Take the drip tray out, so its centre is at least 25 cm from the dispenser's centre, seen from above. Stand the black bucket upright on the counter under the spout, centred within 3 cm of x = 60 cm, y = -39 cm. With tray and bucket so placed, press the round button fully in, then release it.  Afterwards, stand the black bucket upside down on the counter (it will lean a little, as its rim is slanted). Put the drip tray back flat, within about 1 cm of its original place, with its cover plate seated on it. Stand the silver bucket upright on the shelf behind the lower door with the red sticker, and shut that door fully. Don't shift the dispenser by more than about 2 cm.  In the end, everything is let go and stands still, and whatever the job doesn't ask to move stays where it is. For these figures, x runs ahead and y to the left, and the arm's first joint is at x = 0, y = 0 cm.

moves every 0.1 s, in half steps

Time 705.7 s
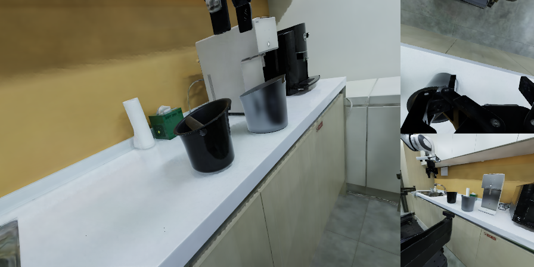C519 R514498329499600504449503414087e625421281

R506502533501528504484
R513504569501556506484
R519508600502578510469
R523510616502588512479
R526516617502592512475
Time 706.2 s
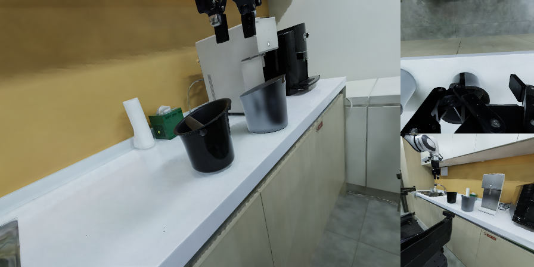C519 R517498342497600505421501438060e623421280

R529518615504594511481
R533520614504594511491
R537522613504596511500
R543522614504596511500
R549524613505596513500
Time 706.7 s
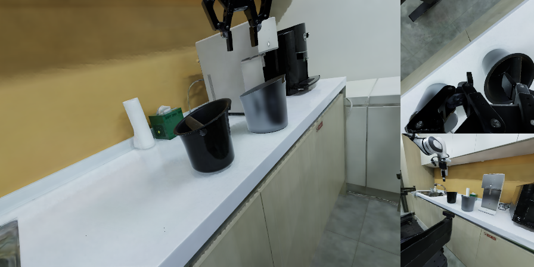C519 R523501363494599509400494494046e618421280

R555526612505594513500
R561530609504594511500
R567532608504594511500
R570534605504596511500
R574536604504596511500
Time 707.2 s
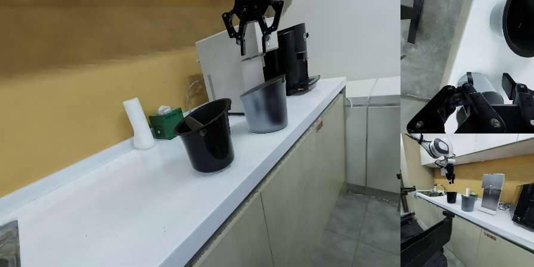C519 R534505383493599513415487551046e614420282

R580538601505596513500
R583540597506594513500
R587540594506594513500
R590540591506594513500
R592540589505594513500
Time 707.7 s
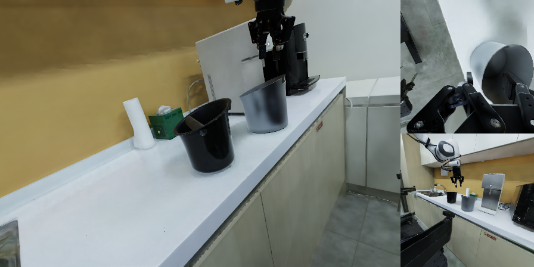C519 R550512401494598519459480589046e610420286

R564530561504568509500
R537520536503540504500
R513510514504518501500
R503502506504510499500
R503500504504506499500
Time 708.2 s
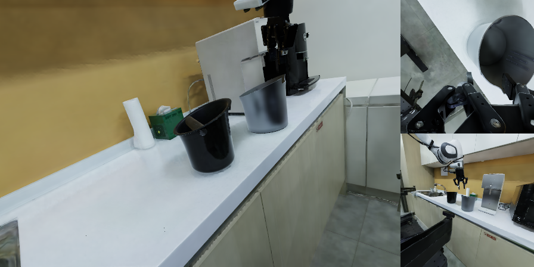C519 R556515407495598520480479596046e609420289

R504500501504504499500
R504500501
R504500499
R506502499
R506500497
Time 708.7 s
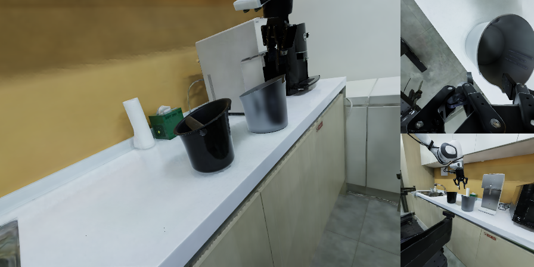C519 R556515408495598521482478596046e609420289

R504500497
R504498497
R502496498
R502496498
hold
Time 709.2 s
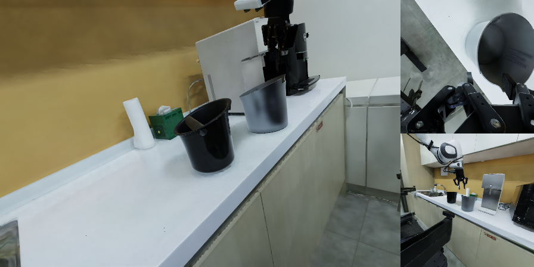C519 R556515408496597522482478596046e609420289

hold
hold
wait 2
R486528501500502500500
R471554499500504500500
R467564500500506500500
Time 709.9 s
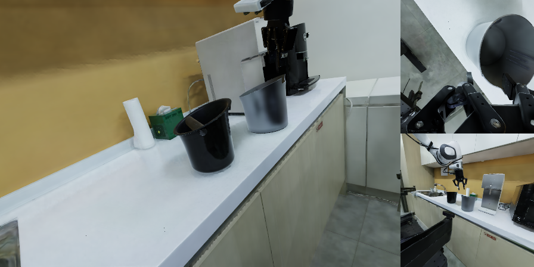C519 R555518407496597523482477596046e608420289

R466574504
R469570510
R476554515
R483548515
R487542517
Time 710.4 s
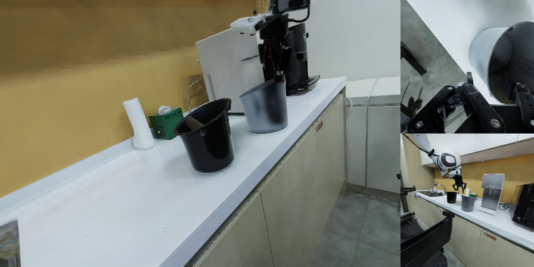C519 R551528406496597522483477596046e606420295

R491538516
R492530514
R492528514
R492526514
R492526514
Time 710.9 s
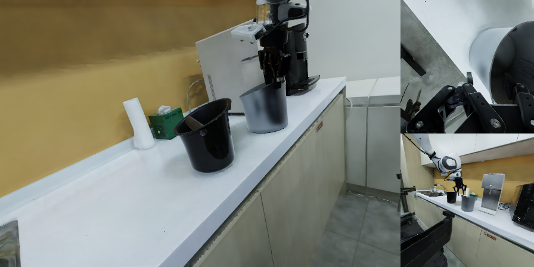C519 R551532408496597522484477596046e605420298

R492528514
R492528514
R492524512
R492520510
R494514509
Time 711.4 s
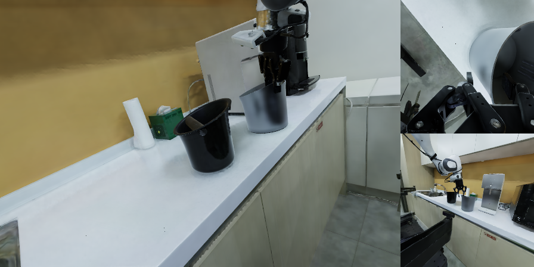C519 R550535408496597522484477596046e604420301

R493510507
R493508507
R493508507
R495508507
R495506507
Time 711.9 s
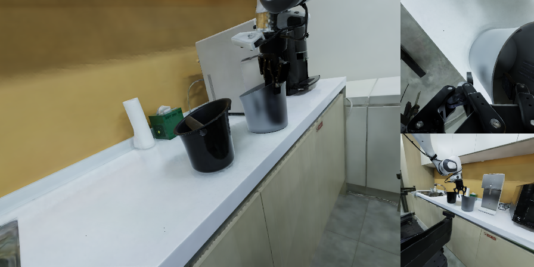C519 R550536409496597522484477596046e604420302

R497502507
R497498507
R497496505
R497496505
hold
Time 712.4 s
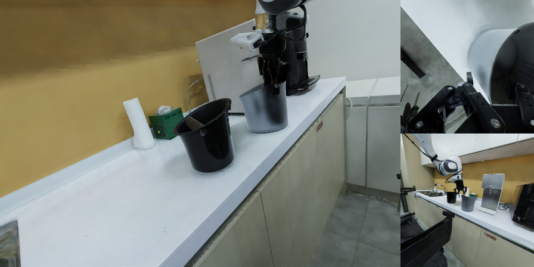C519 R550536409496597523484477596046e604420303

hold
hold
hold
hold
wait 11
R500498498500502500460
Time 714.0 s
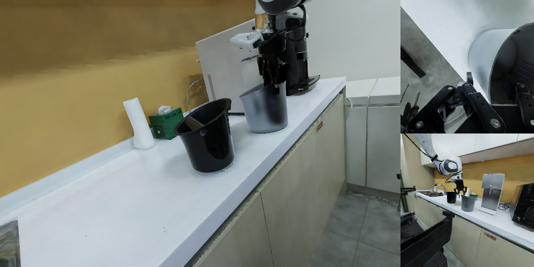C519 R550536409496597522484478596045e604420303

R502500498500502500460
R502500498500502500460
R500500498500500500467
R500500498500500500476
R500500500500500500486
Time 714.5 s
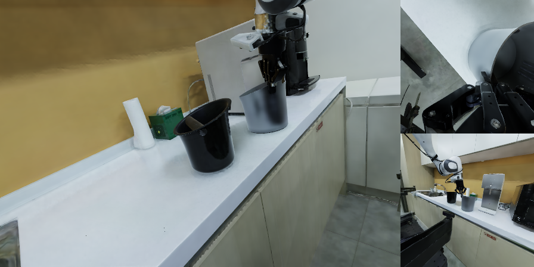C519 R550536409496597522485478596004e604420303

hold
hold
R477466510500498500500
R455432523500496500497
R430432539502492500497
R413444555504488501497
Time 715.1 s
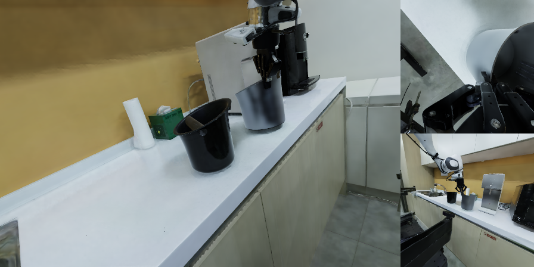C519 R545531411497598521483479596004e603420304

R402466563505484503497
R419486556503486504497
R418494560501488504497
R416492564500488502497
R407486568500488502497
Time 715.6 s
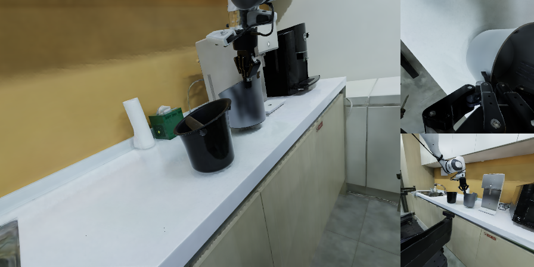C519 R532529419496598521475478594004e600422314

R418482560503490504497
R409484549503484504497
R403486538503478504497
R394484532500474502497
R409484527500476502497
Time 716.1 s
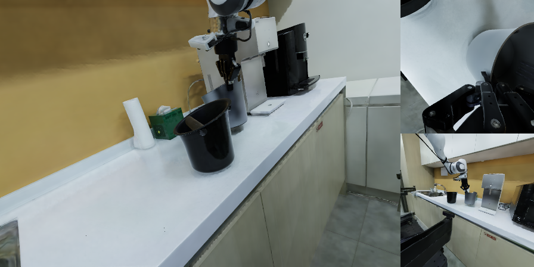C519 R517528424493598521467478592004e595426324

R411486512500470502497
R410490498502466502497
R404490485502462502497
R418490487503468504497
R419490478503466504497
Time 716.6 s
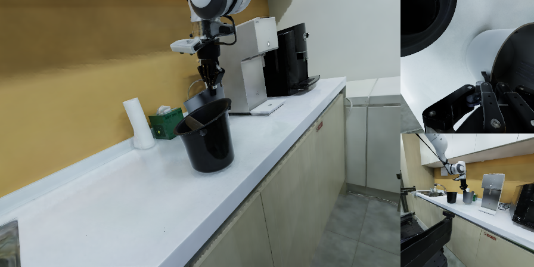C519 R503529421490598519453479585004e591429329

R420490474502464502497
R414490465502460502497
R425490471502466502497
R422490472503466504497
R418492473503464504497
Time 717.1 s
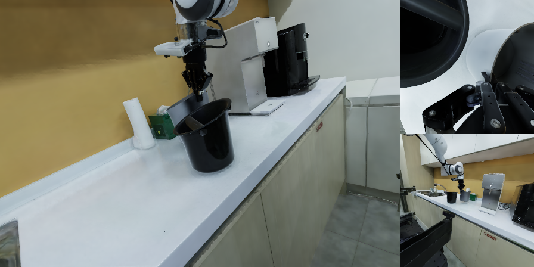C519 R490529413486598516438479575004e588431330

R409492470502460502497
R427492479502466502497
R423494478502464502497
R425496479503464504497
R425496481503462504497
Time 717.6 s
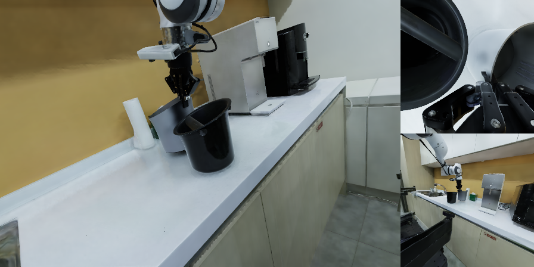C519 R478530406484598513425479562004e584434333

R436494485503468504497
R448504493503476504497
R459510499502482502497
R464514503502486502497
R468514504503486504497
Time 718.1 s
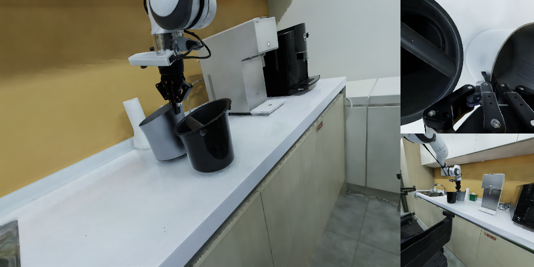C519 R472533403483598511419480555004e581437335

R471508505503488504497
R475504507503490504497
R477504508503492506497
R481508508503492506497
R483512507503492504497
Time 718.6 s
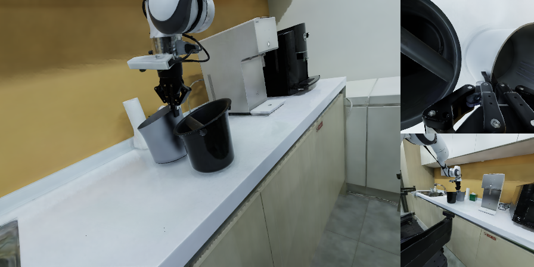C519 R471535403483598511418480554004e580438336

R483516505503492504497
R483516505503492504497
R483516505503492506497
R483514505503492506497
R485512507503492506497
R485512505503492504497
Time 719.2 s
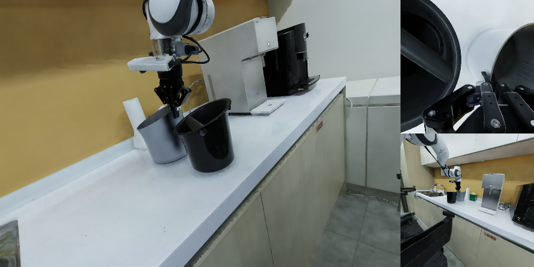C519 R470536403483598511418480553004e580438337

R485510505503492504497
R487508505503494504497
R491506504
R494502503
R498502500
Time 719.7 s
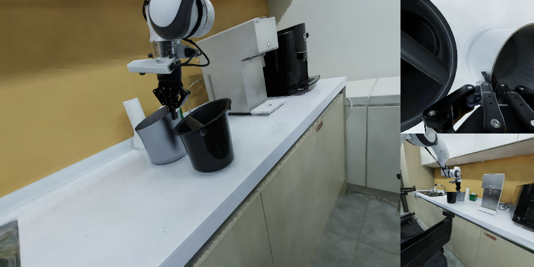C519 R469536404481598512416478550004e579439337

hold
hold
hold
R500504498498502500523
R500504498498502500523
R500504498498502500522
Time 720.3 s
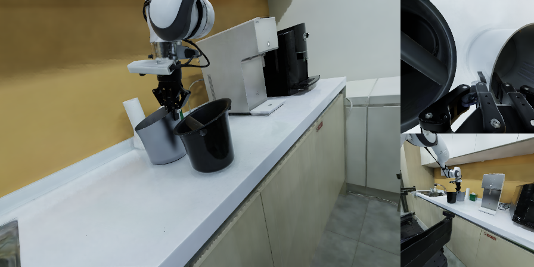C519 R469537404481597512416478550014e579439337

R500500498498500500512
R502494498
R502490500
R508472497
R513454492
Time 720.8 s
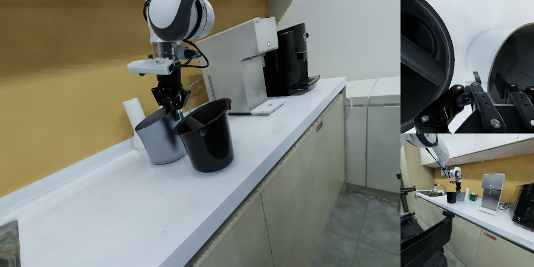C519 R468536405480597511417477551027e579439337

R522420486
R533392480
R571412507506504491509
R604444536510510488509
R636484562516514485517
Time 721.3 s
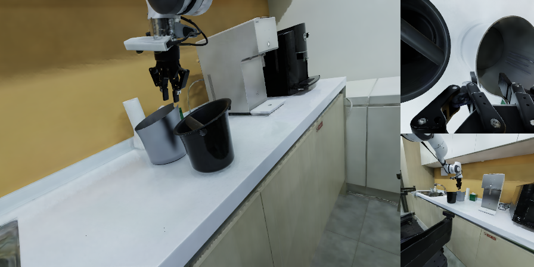C519 R470523407479597514418475551036e582435333

R656512575517516483509
R661522578521516482517
R657522579523516482509
R654522575525518481508
R650520572525520483500
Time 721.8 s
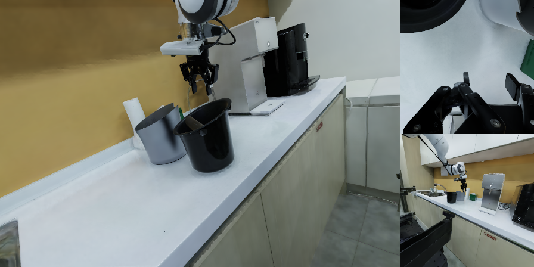C519 R497527427491596527422476557055e588432331

R647522570527520483500
R647524566525520483500
R646528564526520485500
R646532563524520485500
R643538559524518485500
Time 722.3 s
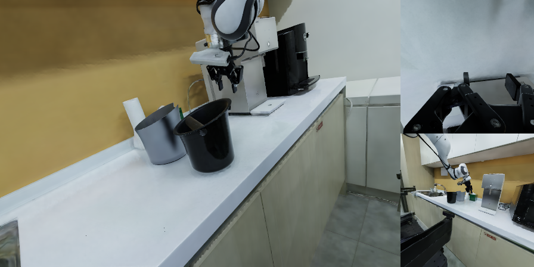C519 R522532443504591541426475562055e591431332

R641542557522518488500
R636550554520516488500
R632558555519514490500
R631564551515512491500
R631568549513510494500
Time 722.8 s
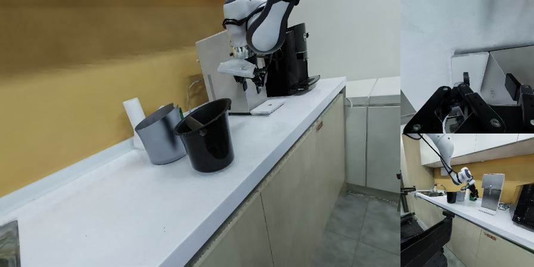C519 R545540455514585550429473565055e593432335

R631566547508506497500
R630564543
R629564539
R627566538500502500500
R585566541
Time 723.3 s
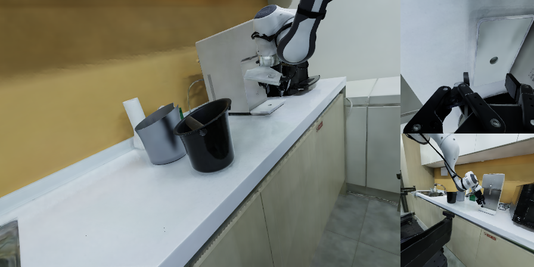C519 R570551466518583552432472568055e596436343

R542566549
R507546539
R491528528
R493514516
R495506505
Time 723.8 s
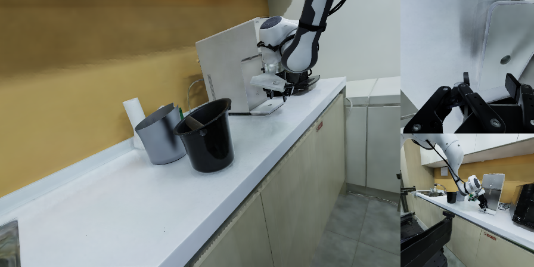C519 R576559472518584552432472568055e597442350

hold
hold
R504502497
R506502497
R504502497
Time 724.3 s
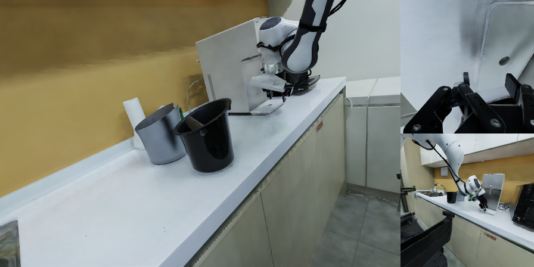C519 R575559472518584552431473567055e597442350

hold
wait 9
R495504505
R488508512
R485510517500502500500
R485514517
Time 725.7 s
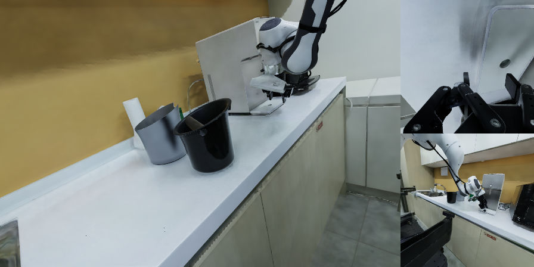C519 R575560472517584552431473567055e597443351

R489516518
R493516516
R493516516
R492516514
R493514516
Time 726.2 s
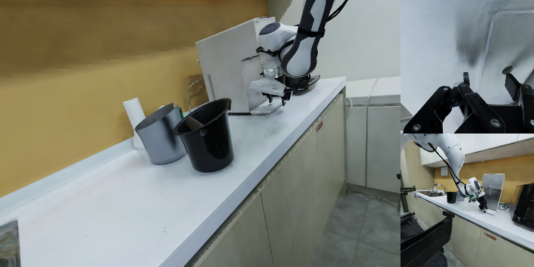C519 R574564472517584551431474567055e596444352

R493508516
R495504515
R495498515
R495496515
R497496515
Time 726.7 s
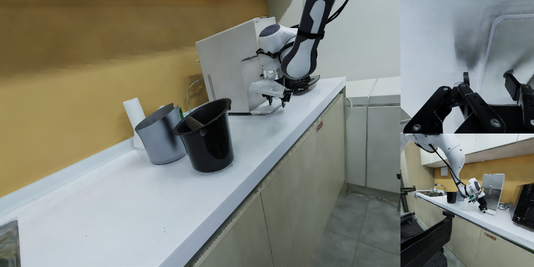C519 R574565472517584551431474567055e596445353

R497496515
R496498513
R498500509
R499502506
hold
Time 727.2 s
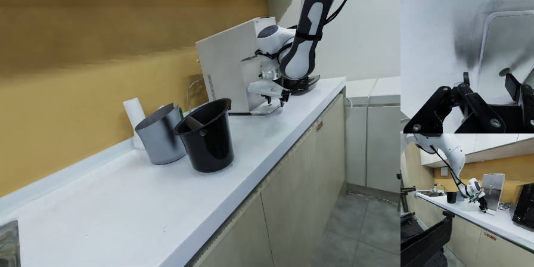C519 R573565474518584552431473568055e595446353

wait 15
R500502498
R500506498
R500510498
R500514498
R500516498
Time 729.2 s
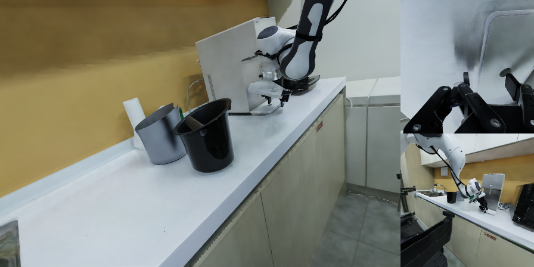C519 R574565474518584552431473567055e595446354

R500514498
R500510498500502500460
R498508500502502500460
R498506500502500500460
R500506500500500500460
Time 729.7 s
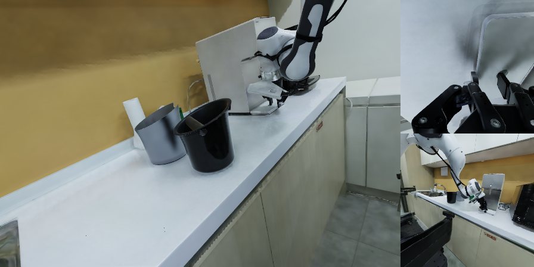C519 R572565475518583553431472567032e594447354

R507510495498502498467
R507510495498502498468
R507510495498502498468
R507510495
R507510495
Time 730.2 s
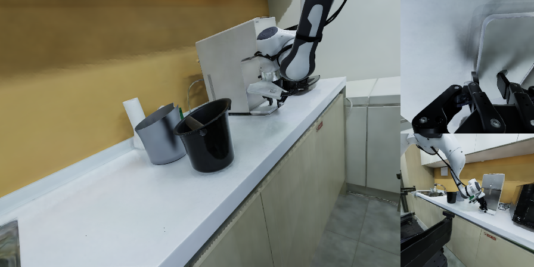C519 R572565475518583553431472567032e594447354

R507510495
R507510495
R507510495
R523506480
R539500466
R563484456498500500490
R588466447
R623450453
